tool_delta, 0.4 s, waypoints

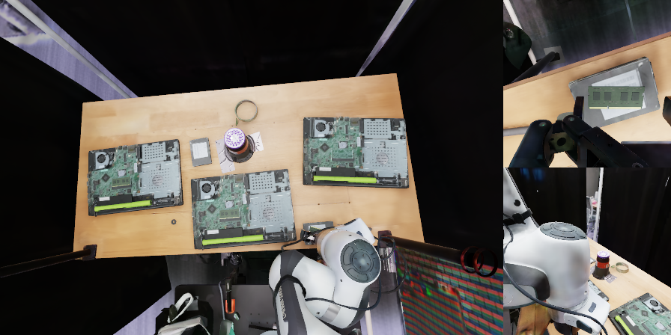R 154 802 -89, 1 100 0, -97 1 26, 79. Camera 861, -8 98 17, 100 8 0

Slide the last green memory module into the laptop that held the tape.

R499500529500500500500
